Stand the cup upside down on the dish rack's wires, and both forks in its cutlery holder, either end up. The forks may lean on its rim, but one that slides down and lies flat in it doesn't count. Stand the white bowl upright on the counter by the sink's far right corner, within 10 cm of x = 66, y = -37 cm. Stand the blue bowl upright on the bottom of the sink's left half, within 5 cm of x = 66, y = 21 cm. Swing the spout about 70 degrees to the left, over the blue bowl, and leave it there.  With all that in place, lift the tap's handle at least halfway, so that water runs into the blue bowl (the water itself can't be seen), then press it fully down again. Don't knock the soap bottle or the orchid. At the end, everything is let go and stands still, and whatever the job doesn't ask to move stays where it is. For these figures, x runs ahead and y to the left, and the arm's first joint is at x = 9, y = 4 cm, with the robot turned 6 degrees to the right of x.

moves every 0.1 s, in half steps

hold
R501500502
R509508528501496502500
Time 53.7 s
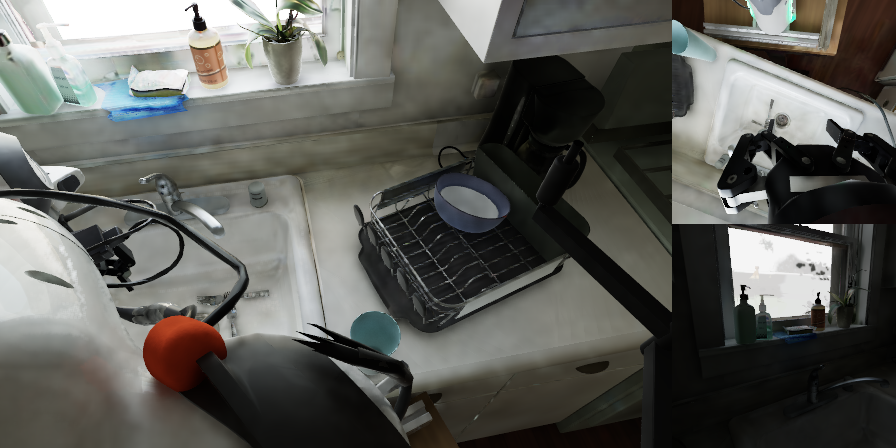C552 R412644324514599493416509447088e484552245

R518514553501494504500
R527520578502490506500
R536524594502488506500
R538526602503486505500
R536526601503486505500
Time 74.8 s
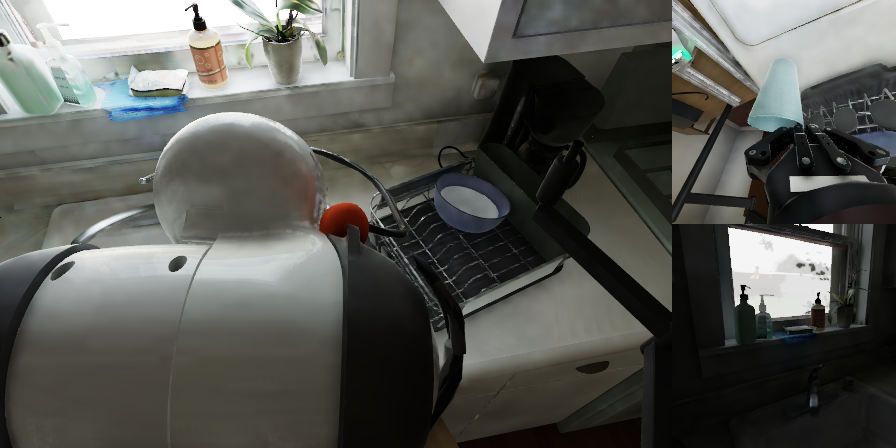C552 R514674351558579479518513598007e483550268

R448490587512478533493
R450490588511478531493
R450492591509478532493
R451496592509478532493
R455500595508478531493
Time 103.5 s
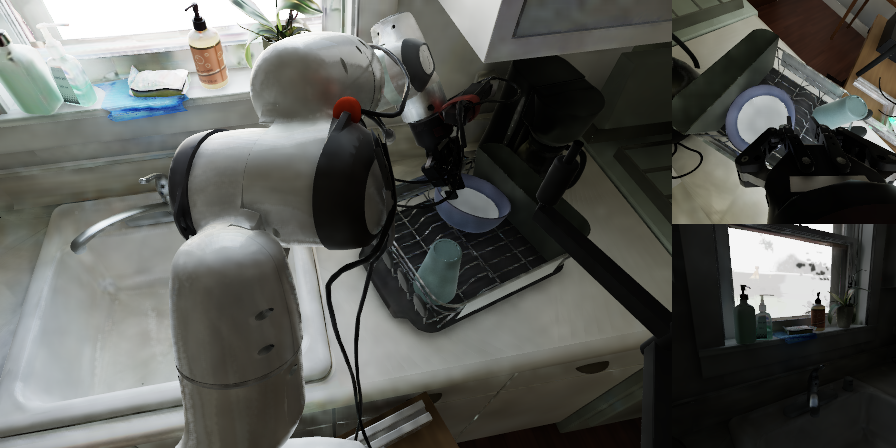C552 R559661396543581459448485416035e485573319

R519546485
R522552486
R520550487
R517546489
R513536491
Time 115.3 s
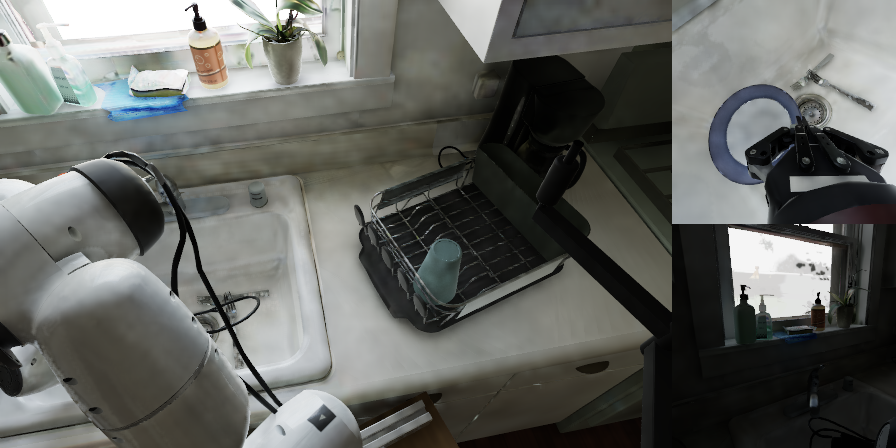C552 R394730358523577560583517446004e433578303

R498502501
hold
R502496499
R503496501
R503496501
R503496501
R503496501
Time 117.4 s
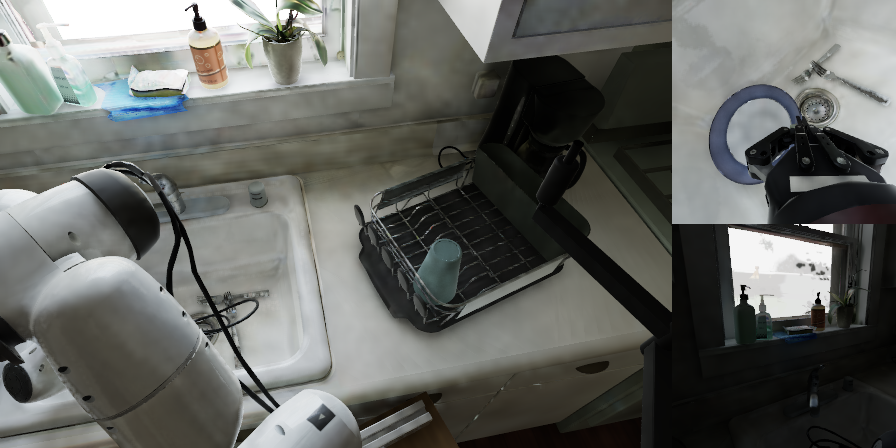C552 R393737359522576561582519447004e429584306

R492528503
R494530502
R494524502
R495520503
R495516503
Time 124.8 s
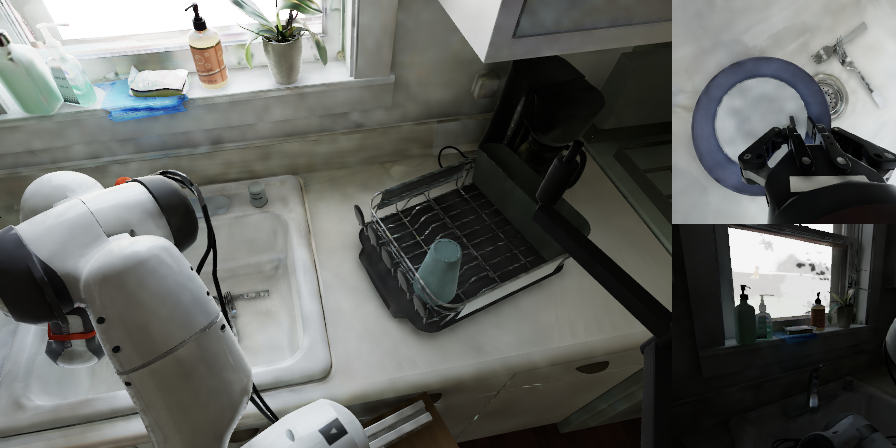C552 R385747363533591524586481453026e433596319

hold
hold
hold
R501498502499500498474
R501498502499500498474
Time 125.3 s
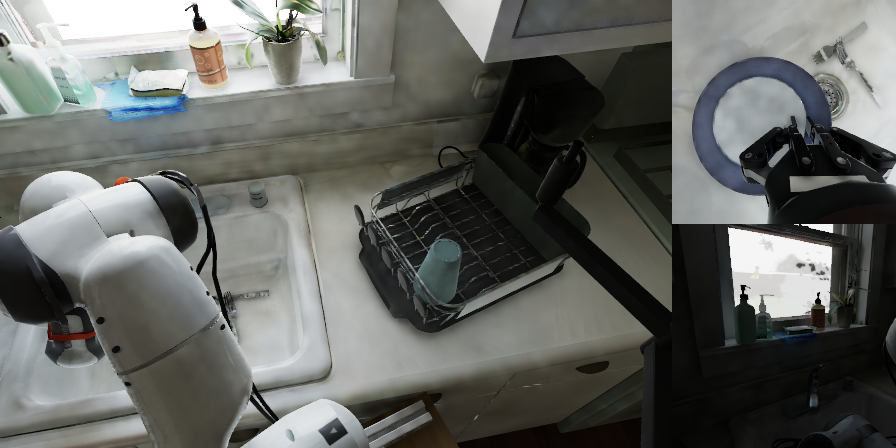C552 R385747363533591524586482453019e433596319

R500498500499500498478
R502500496497498499484
R504502492497498499485
R504502492497498499485
R504502492497498499485
R504502492
R504502492
R504502492
R504502492
R504496492501498504490
R504490492505500511490
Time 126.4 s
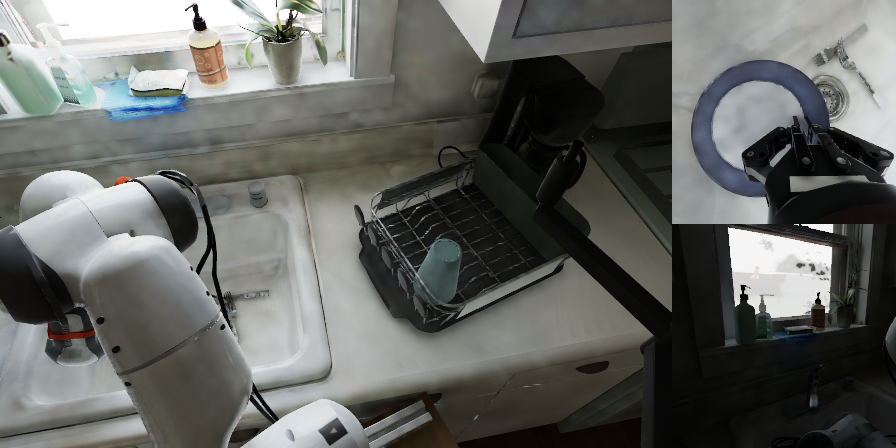C552 R384746364532591525587482453014e433596319

R504478492511500524490
R506464494516502535490
R510442493521504543490
R513422494524506547487
R517396493526518543489
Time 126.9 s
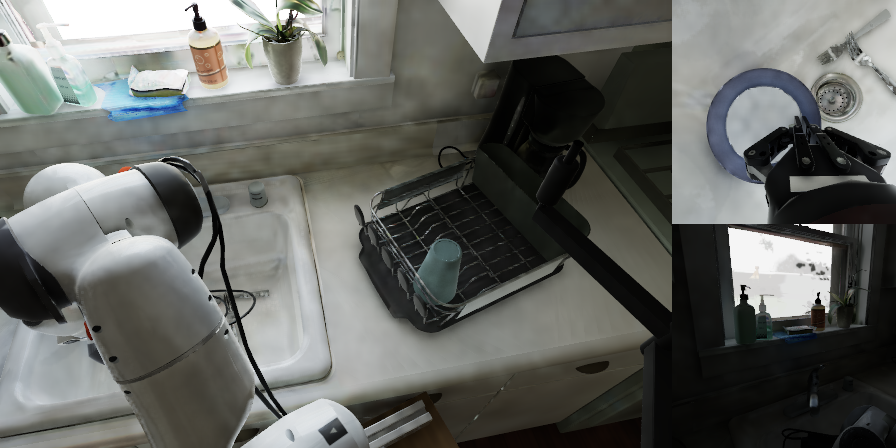C552 R384743364511593534589507454007e436589316

R518374491526528540491
R514370493524534532493
R512376492520534527500
R511406495515526519500
R510434501510518512500
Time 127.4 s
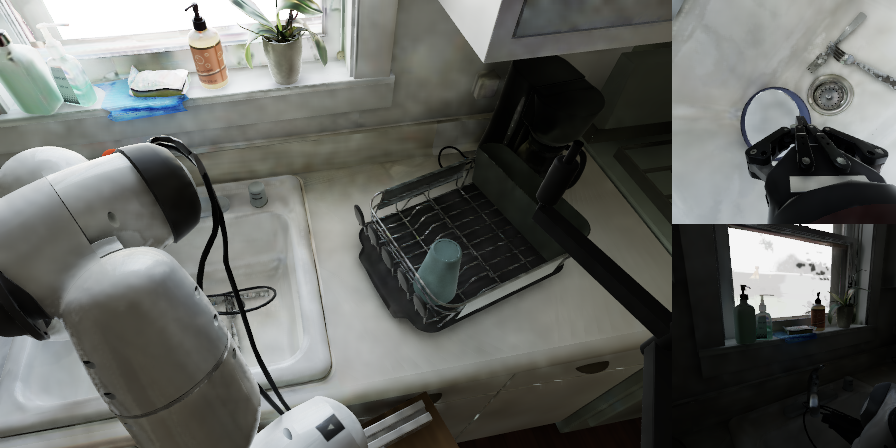C552 R385727362502590543578526443003e441576308

R509458503507512507497
R509472506505508504497
R506476508505506504497
R504476509505506504497
R501476509505504504497
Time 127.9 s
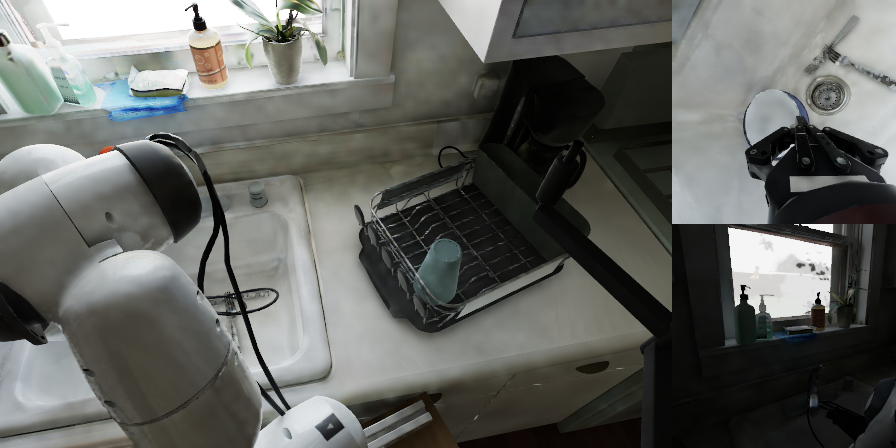C552 R386725362502590544576528441003e442574306

R502480506
R501488502
R502496499
hold
hold
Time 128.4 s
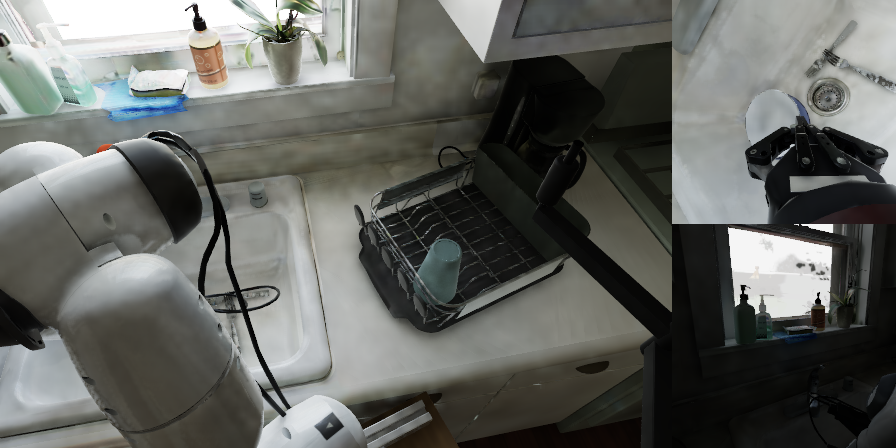C552 R386722362501589546575530441003e443572304

R498504501
R497504502
R497504502
R497504502
R497504502
R497504502
R497504502
R504494499500502500497
R512486497500506500497
R539454483502518499497
R568422472501528497497
R598390467502538496497
R620370464504542495497
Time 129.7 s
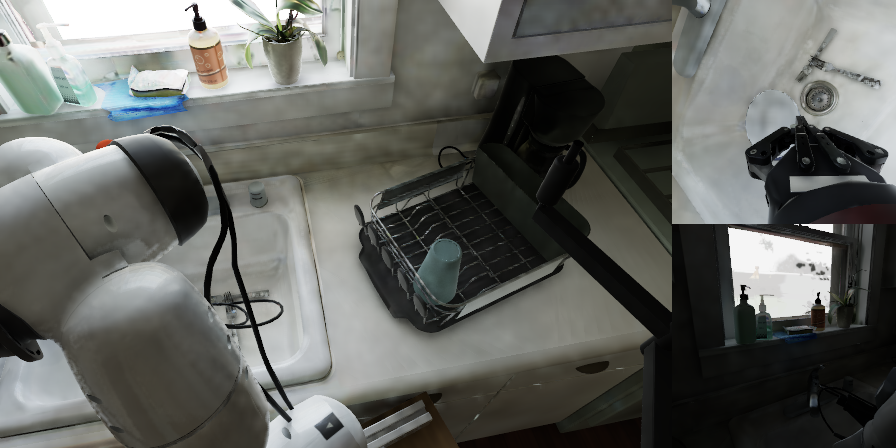C552 R392715360506589545566530431003e447567299

R601394467504530495497
R602408476504526495497
R604424484504526495497
R608434496504528495497
R609438505504530495497
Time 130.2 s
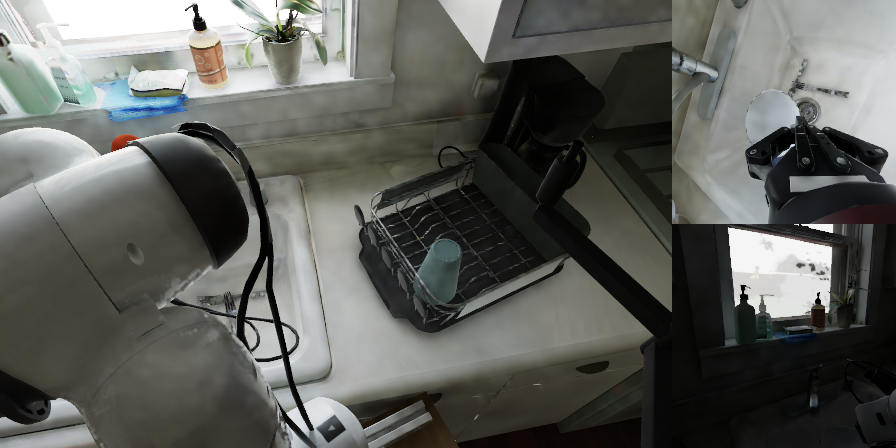C552 R408701359514588546552533421003e459557287

R608444515505528497497
R607450520505528497497
R608456525505528497497
R605458529506528498497
R603460528506528498497
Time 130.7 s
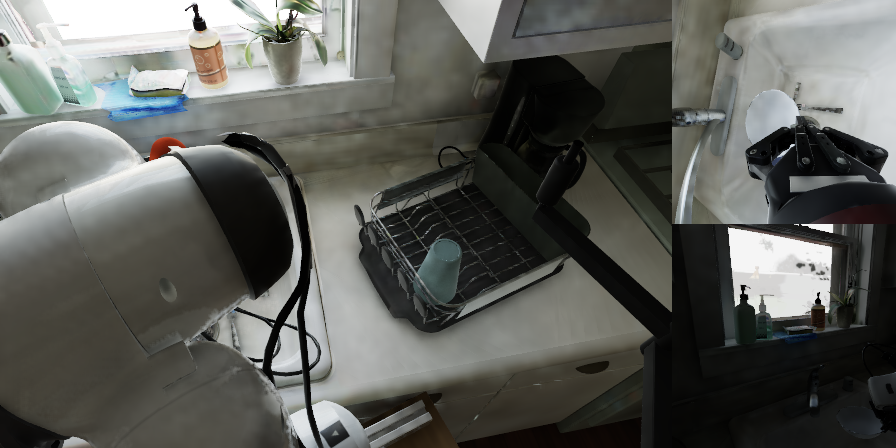C552 R424693366521586546538537415003e467553281

R601462529507528500497
R599464530509530499497
R599466533509530499497
R596468537508528497497
R596472540506528498497
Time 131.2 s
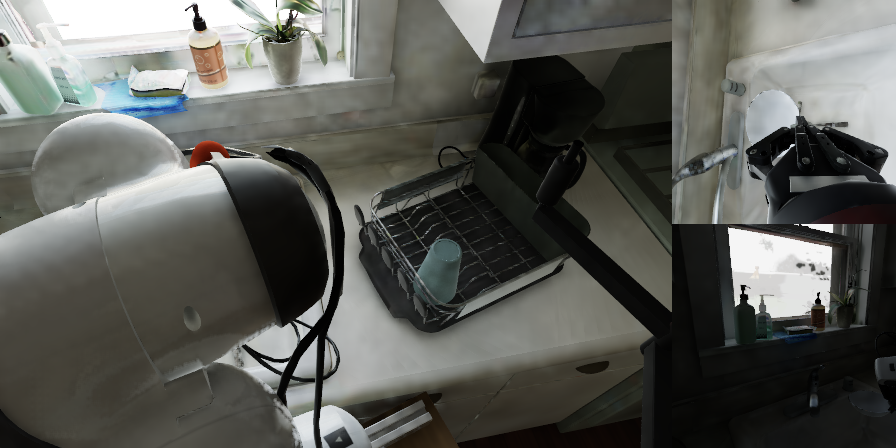C552 R440688373528584546522541411003e471552279

R595474545506526498497
R592476549506526498497
R590478556506526498497
R586482561506524498497
R584488565505524497497
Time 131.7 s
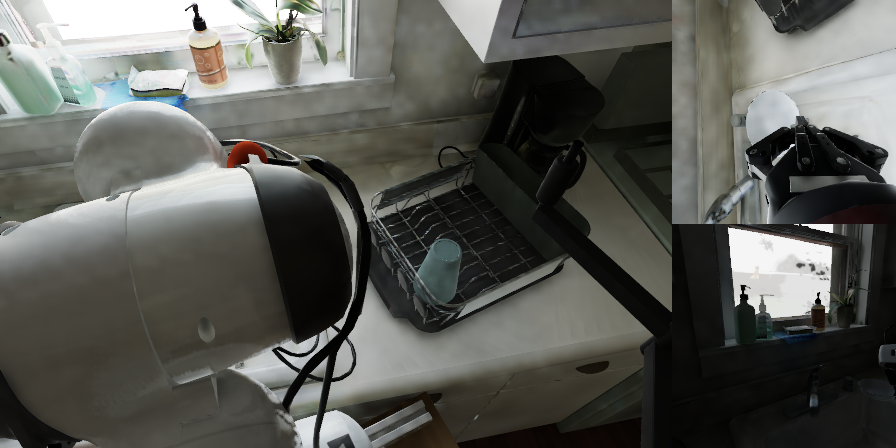C552 R456685382533583544508544410003e474552280

R580494567505522497497
R578502571502522496497
R577508573502522496497
R575512577499522496497
R573516578499520496497
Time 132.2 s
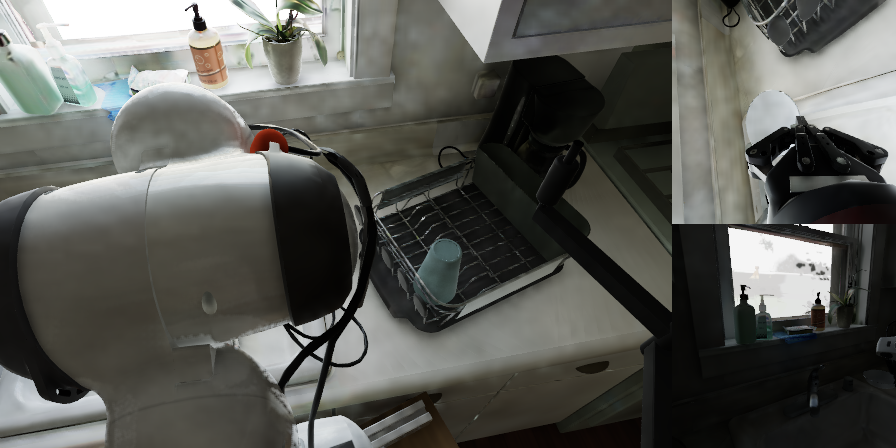C552 R470684393539582541497546411003e475554286

R569520579498520497497
R569522579497520499497
R567522580497520499497
R568522582496518498497
R568522582494516499497
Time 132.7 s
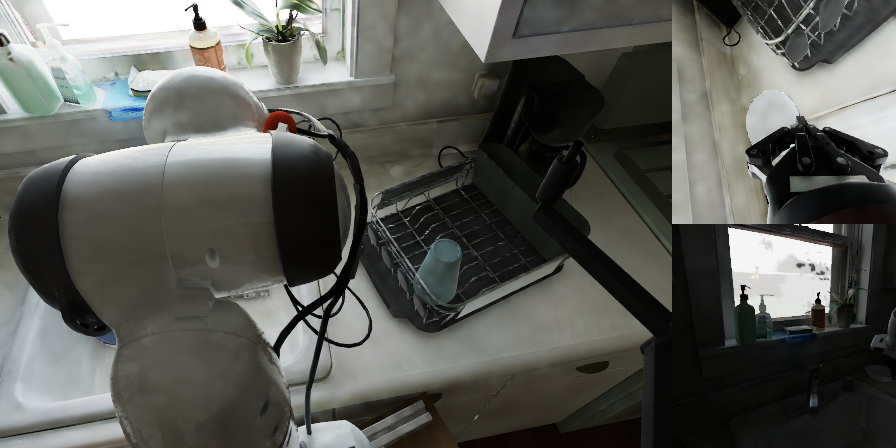C552 R483686406545582537486547413003e474558297

R568524582494516499497
R562532576494514499497
R554540567494512499497
R541540552494508499497
R528544539494504499497
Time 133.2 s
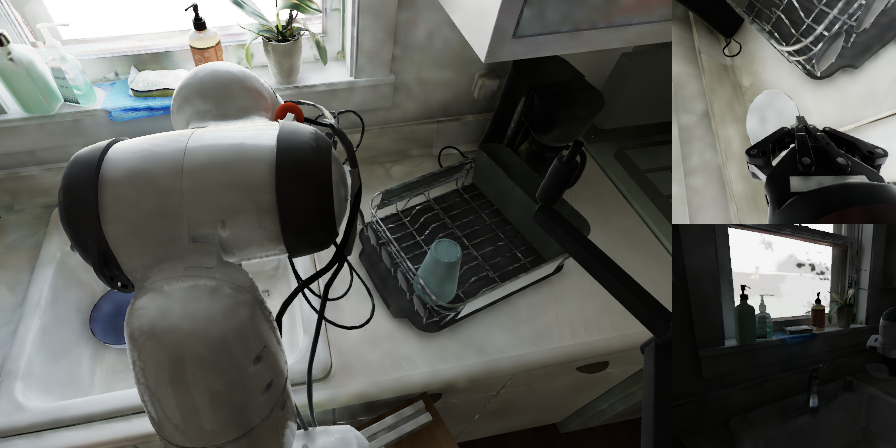C552 R494690417548581533479547414003e473564307

R518542531
R514540524
R510534519
R510530515
R509526513
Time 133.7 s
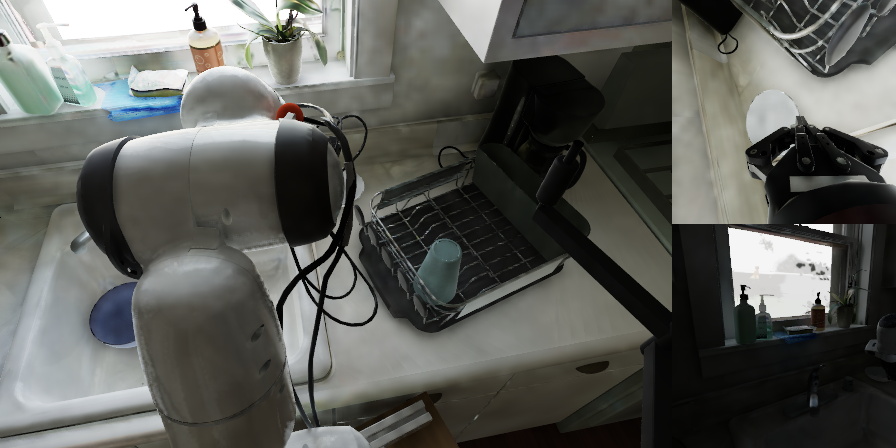C552 R495695419548582532479546414003e473567312

R509526513
R508522512
R508522512
R505524511
R505520511
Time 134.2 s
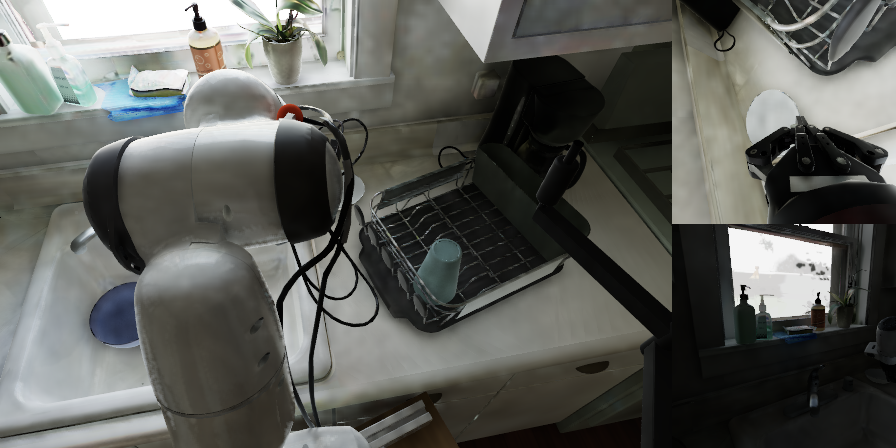C552 R496698420548582531479545413003e472569314

R504516509
R506510508
R506508508
R506506508
R506506508
R504508507
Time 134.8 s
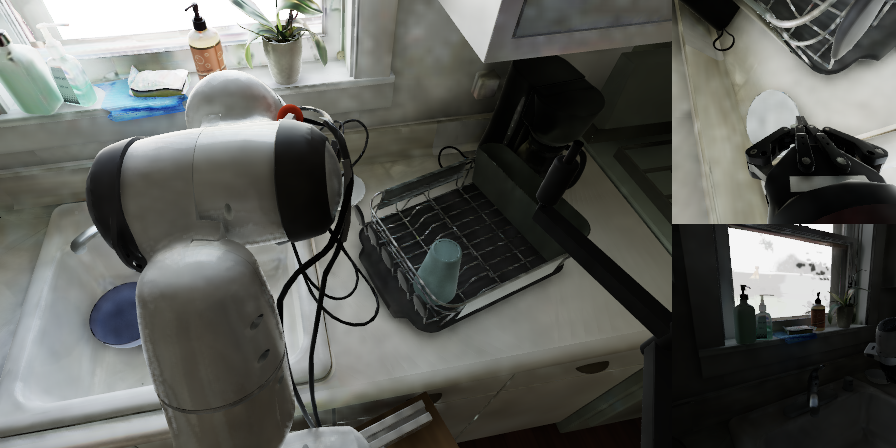C552 R496699420548582531479545413003e472570315

R503506505
R499506503
R496502501
R496502498
R496502498
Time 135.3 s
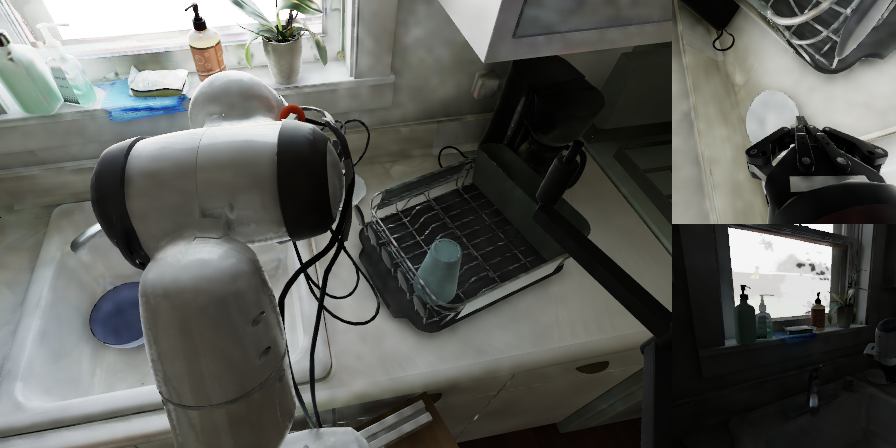C552 R497699421548582531479546414003e473570315

R498502497
R498502497
R498502497
R498502497
R498502497
R498502497
hold
R499502496500500500525
R499502496500500500525
R501500497500500500522
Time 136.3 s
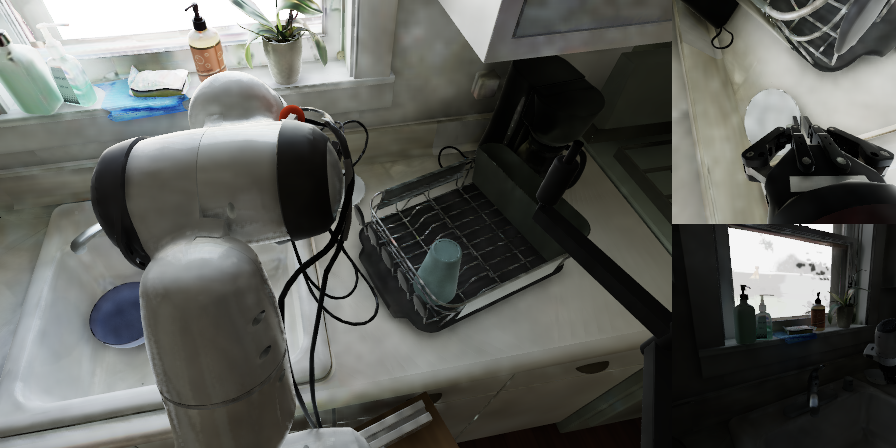C552 R496700421548582531479545413020e472570315

R503496498500502500512
R506490498
R503488498
R492462491
R479438483
R464422467499506503500
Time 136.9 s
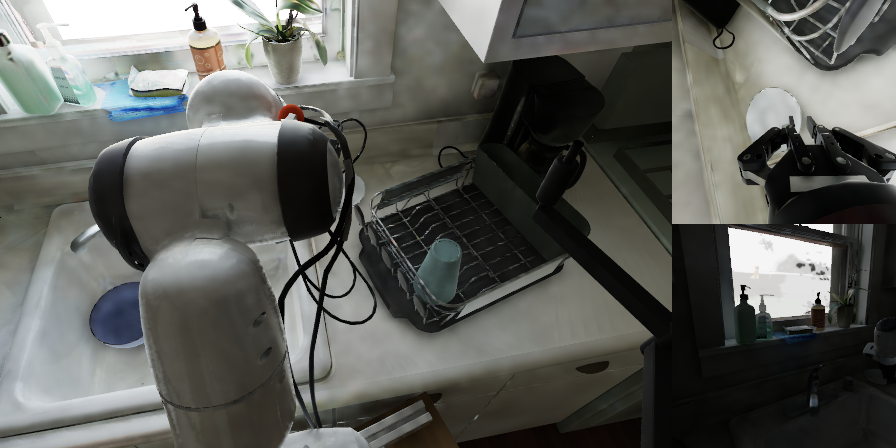C552 R494698421548582531478546414028e472569314

R452416450499510506500
R443436428496518512500
R437458415493526519500
R435478406493530522500
R434490404494534523500
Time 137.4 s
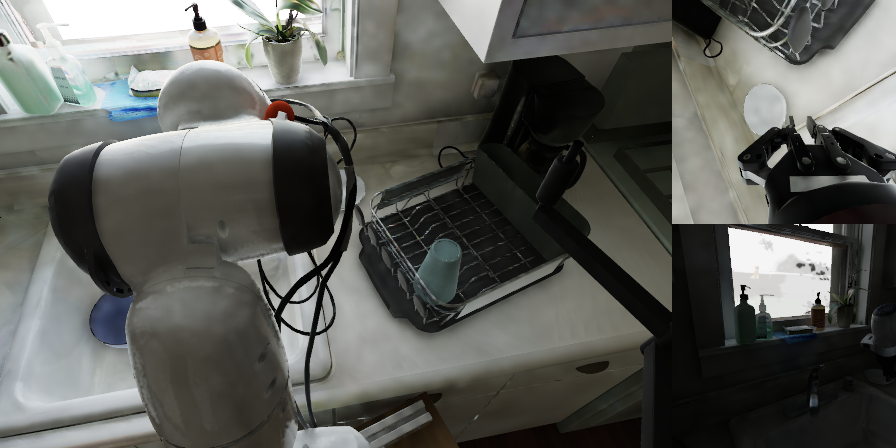C552 R483690412543587524462542418028e472563305

R435494406495536525500
R435494406495536525500
R435492406495536525504
R435490406497538524500
R434488407497538524500
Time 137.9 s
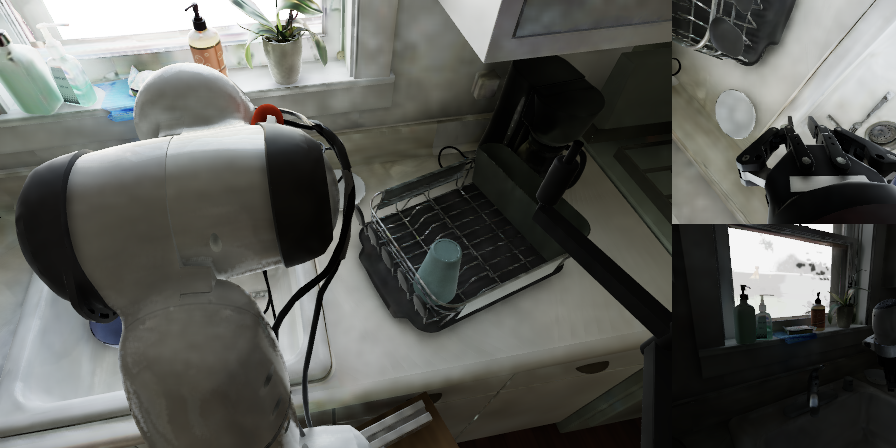C552 R470691399533593514438532428032e472559299

R434488407497538524500
R435490409495538525500
R435490409496538527500
R435490409496538527500
R435490409498538526500
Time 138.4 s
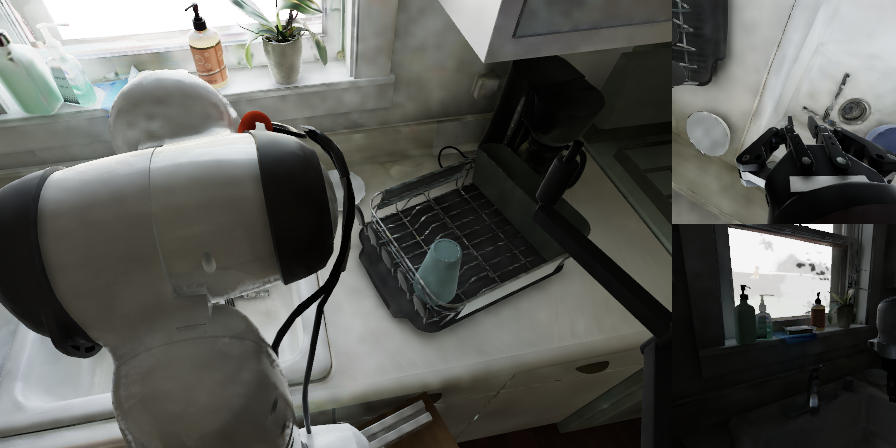C552 R457692385520598505419519445032e472556293

R434496412498536526500
R435504413499536524500
R440520420501532523505
R444534427500530522505
R454550434500524519500
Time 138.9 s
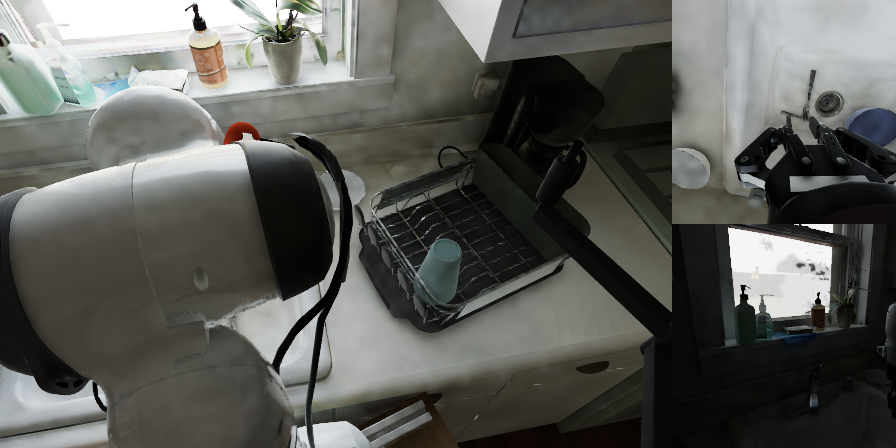C552 R445696371506600500407506463037e471555288

R460562443500520514500
R470576455502516511500
R474586464501512509500
R480594473501508504500
R484598479499506503500
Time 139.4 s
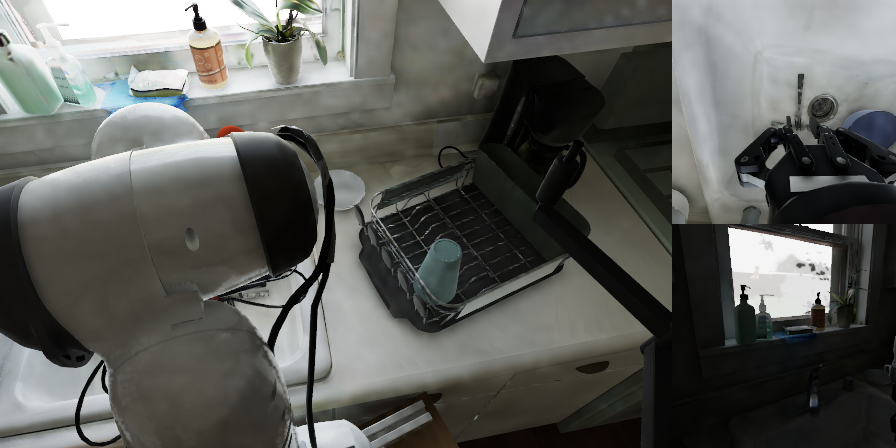C552 R441710363501600500405501470037e468558295

R486600486
R488600489
R489596491
R492586496
R494570502
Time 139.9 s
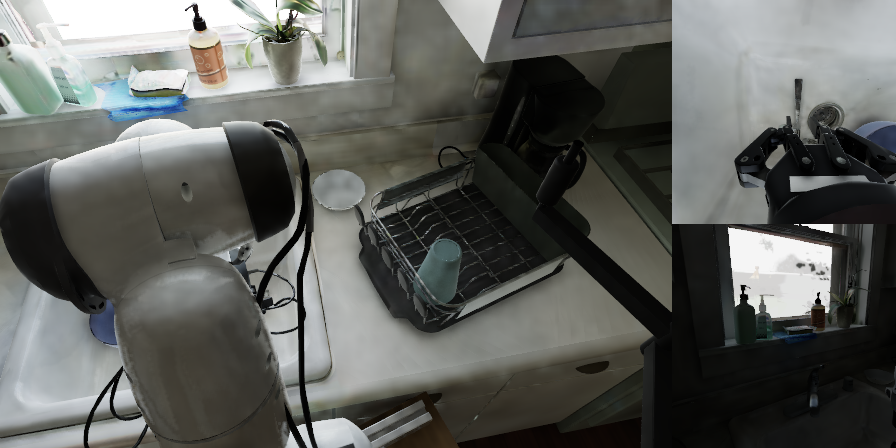C552 R438727359500600499404499471037e463566307

R496558508
R498548511
R501540512
R501530512
R502526511
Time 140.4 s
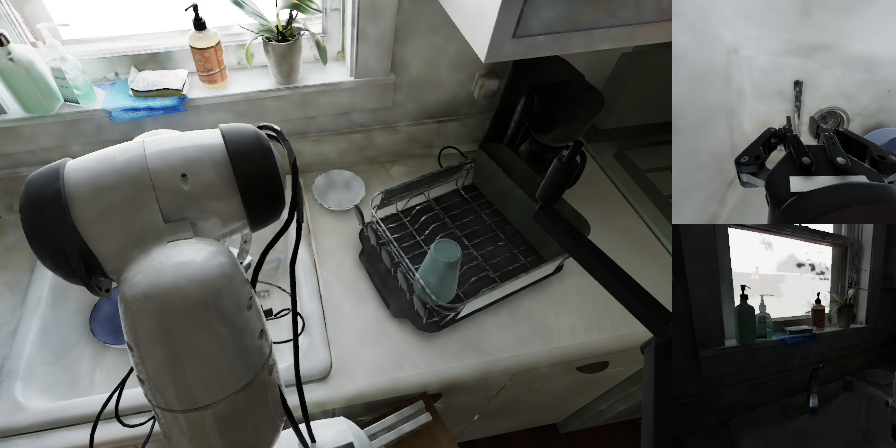C552 R437735358499600498404499471037e460571313

R503522512
R503522512
R503518512
R502518511
R502518511
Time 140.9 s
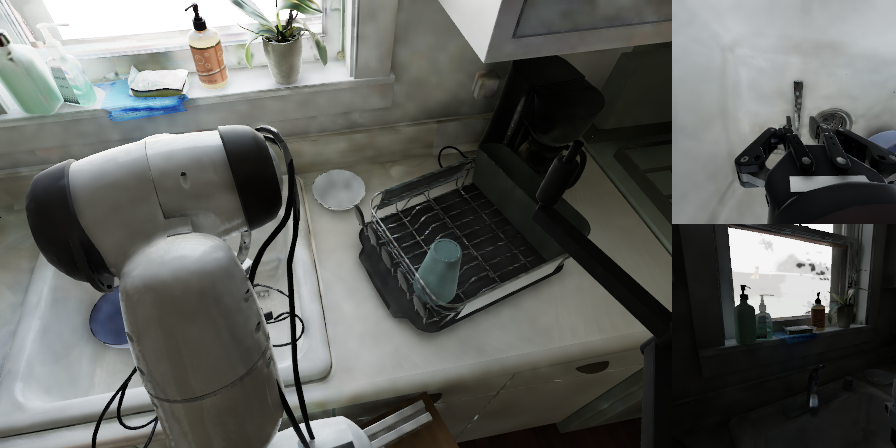C552 R437738358499600498404499472037e459574316

R504514509
R505510511
R506506513
R506504513
R506502513
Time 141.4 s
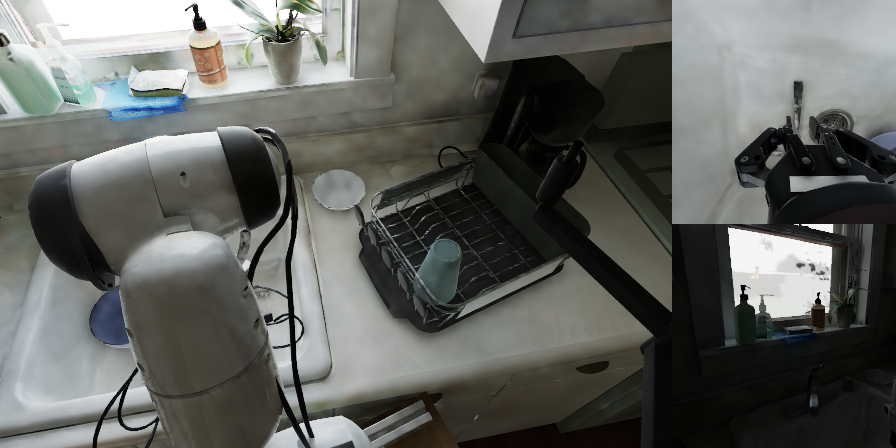C552 R437740358499600498404499472037e458575317

R506502513
R504502509
R502502506
hold
hold
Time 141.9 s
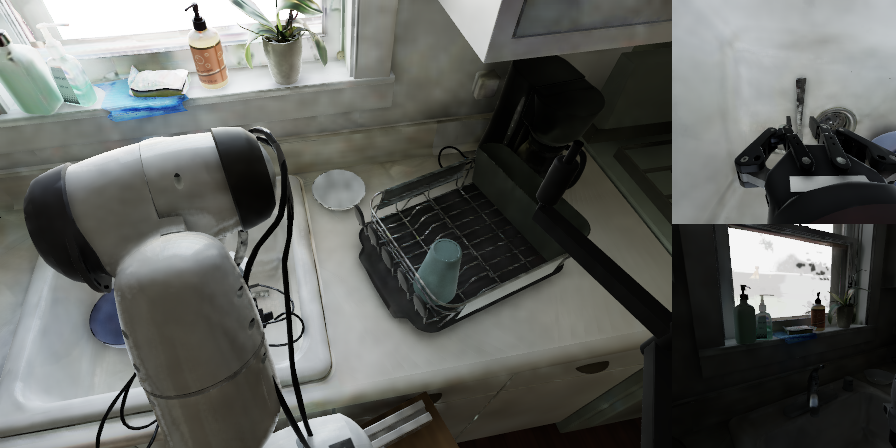C552 R437740359500600500404500471037e457575317

hold
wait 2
R497518492
R493534486501498502500
R495534484
R495542484
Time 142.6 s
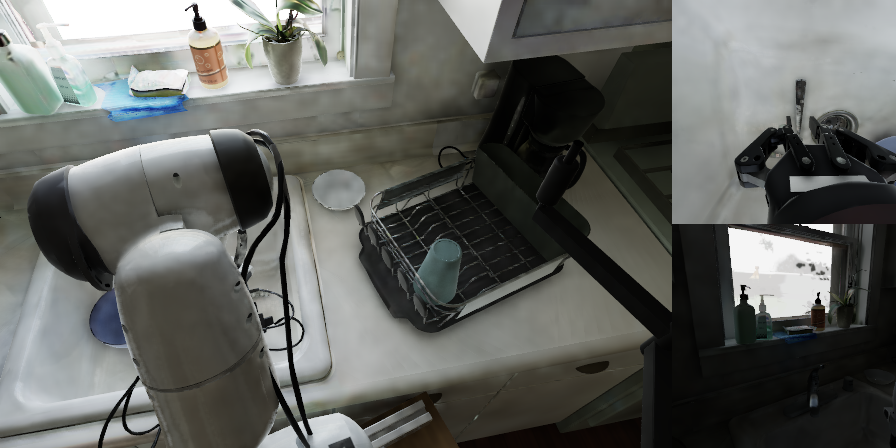C552 R437743358500600500404500471037e456578319

R495540489
R494538494
R496530498
R497526499
R498522501
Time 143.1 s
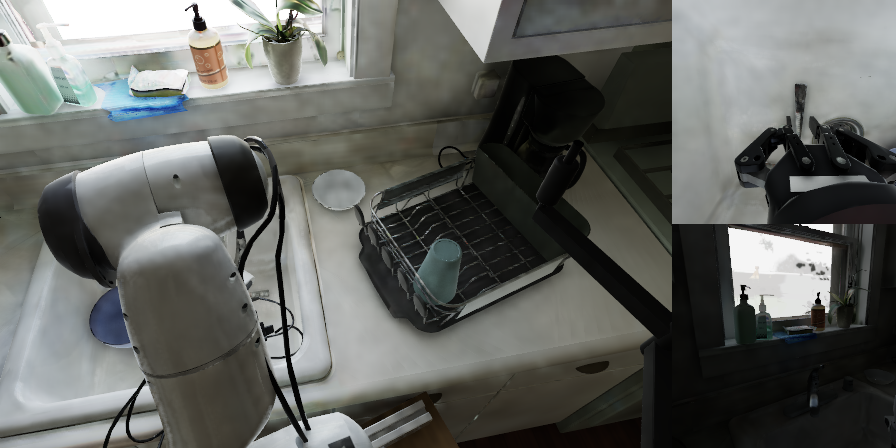C552 R436749356500600500404500470037e454583322

R499522503
R499516503
R498514501
R498512501
R498512501
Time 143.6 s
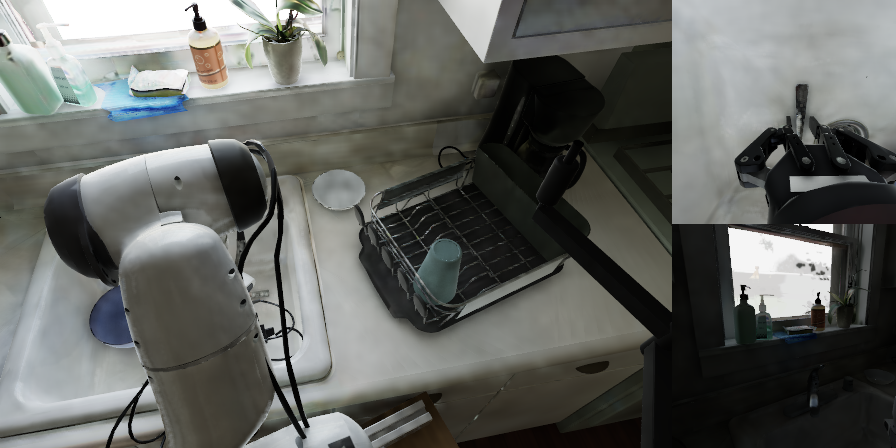C552 R436752356500600500404500470037e453585324

R498512501
R500510500
R500506500
hold
hold
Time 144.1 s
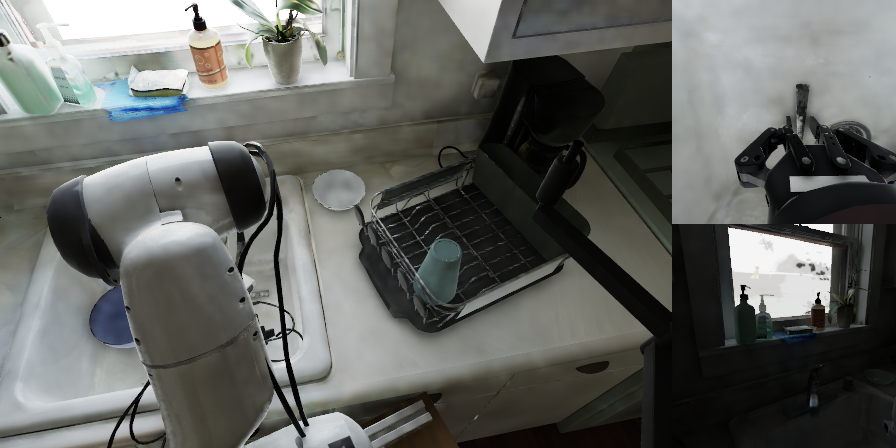C552 R436753356500600500404500470037e452586325

hold
R500500500500500500463
R500500500500500500463
R500500500500500500467
R500500500500500500477
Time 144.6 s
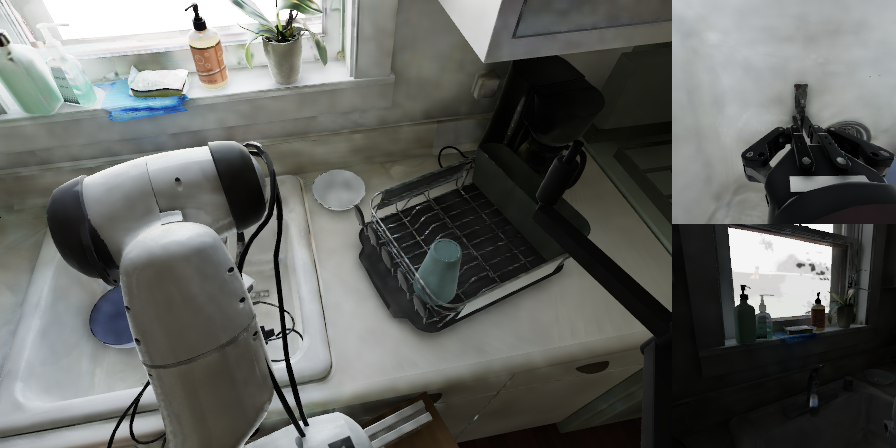C552 R436753357500600500404500470016e452586324

R500500500499500498484
R500500500499500498484
R500500500500500500484
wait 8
R500492500
R500484500
R500450500499500498490
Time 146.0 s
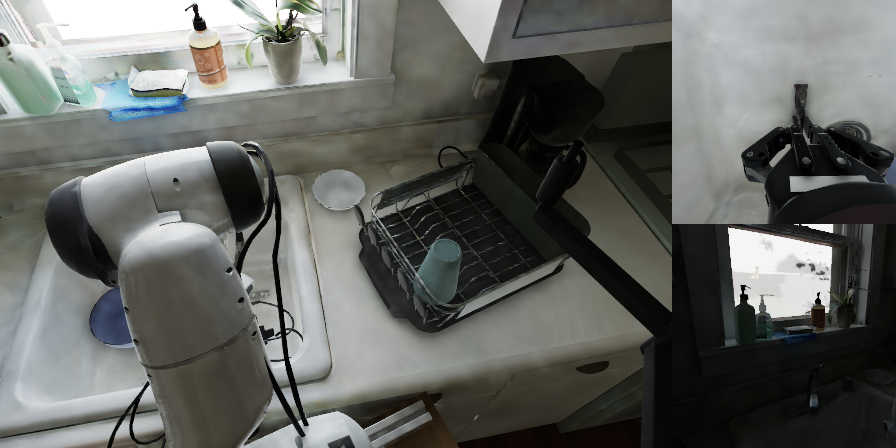C552 R436753357500600500405500470016e452585323

R503416501498498497490
R506374501493492490490
R511340498489484483490
R513316494485476477490
R510354486489480483490
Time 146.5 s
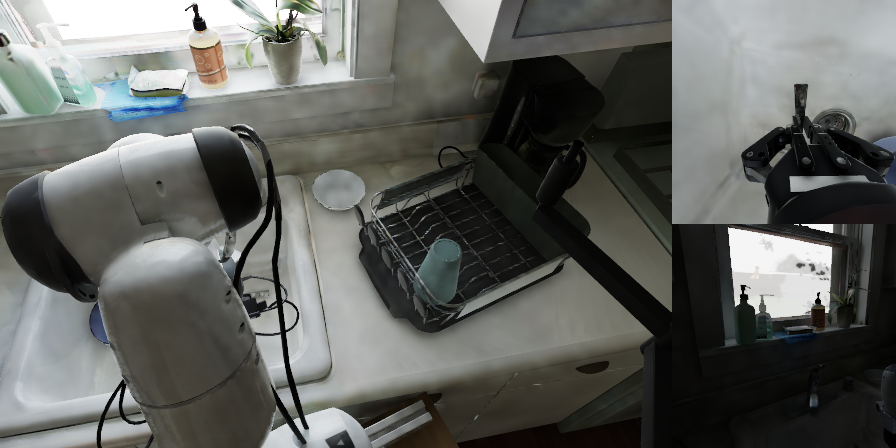C552 R436735360508600495406506465016e455573312

R513354484488478482490
R519354482486474478490
R524342486482470473490
R525326498481468472490
R524318508481466472490
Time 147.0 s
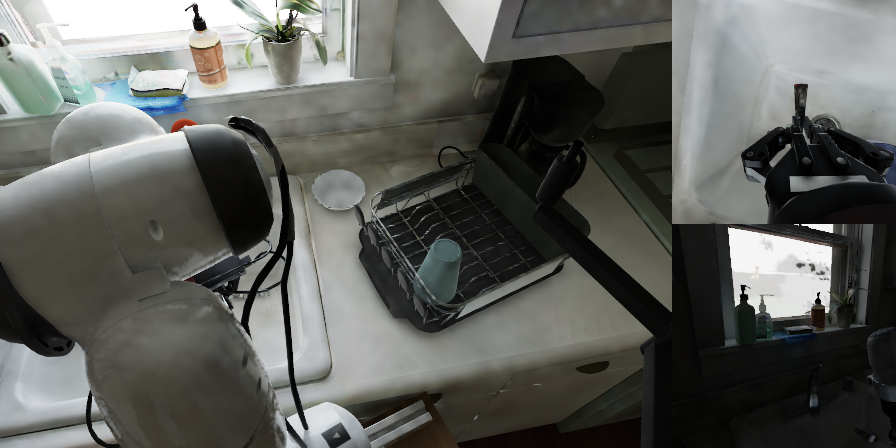C552 R439708359524596487414515452016e461560296

R536320515480464470490
R545326518479464468490
R561338524478462467490
R573348531477462465490
R586362536476460463490
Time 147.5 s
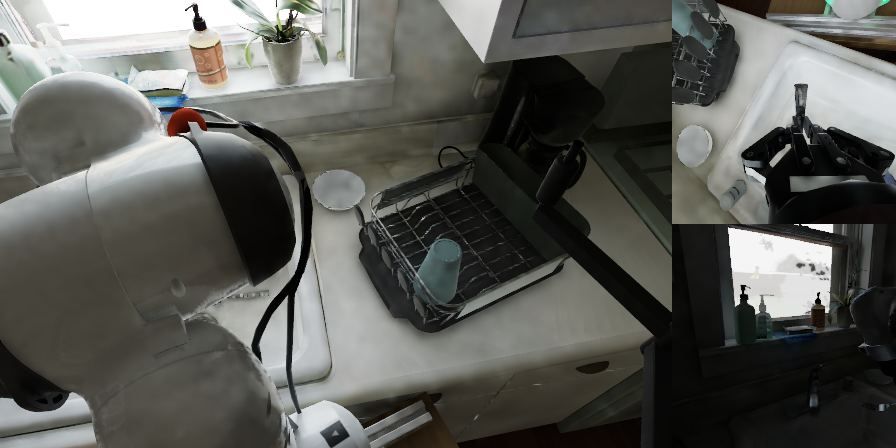C552 R449678364546587482430523433016e466555288

R595372542476460463490
R607384549475460462490
R616392553473462463490
R610412550476466468490
R597430546478470471490
